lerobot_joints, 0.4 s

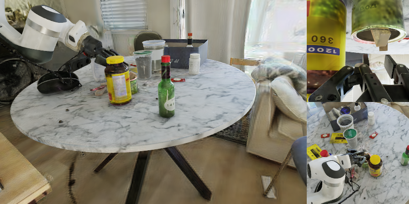R joints 75 64 -71 -144 -14 180 102, 543 -151 103, 37 -76 -54, 90 44 1, 33. Camera 85 -659 280, 70 56 -44, 61 -79 -5
{"j1.pos": 74.9, "j2.pos": 63.7, "j3.pos": -71.2, "j4.pos": -143.8, "j5.pos": -14.3, "j6.pos": 179.8, "j7.pos": 102.4, "grip.pos": 37}

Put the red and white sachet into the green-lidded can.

{"j1.pos": 83.8, "j2.pos": 50.2, "j3.pos": -78.6, "j4.pos": -154.1, "j5.pos": -17.1, "j6.pos": 183.9, "j7.pos": 92.5, "grip.pos": 37}
